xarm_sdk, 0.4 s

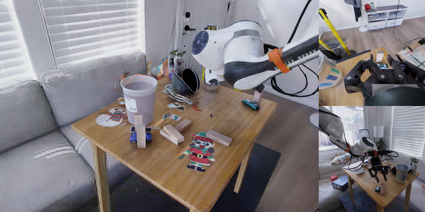R 450 -206 81, -37 -73 -57, -89 46 -2, 51. Camera 332 591 434, 48 -70 -52, -82 -57 1
arm.set_servo_cartesian([449.6, -206.4, 80.7, -178.2, -55.0, -119.2])
arm.set_gripper_position(488)

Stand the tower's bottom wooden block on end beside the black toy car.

arm.set_servo_cartesian([466.7, -139.1, 97.9, -180.4, -36.2, -131.2])
arm.set_gripper_position(486)
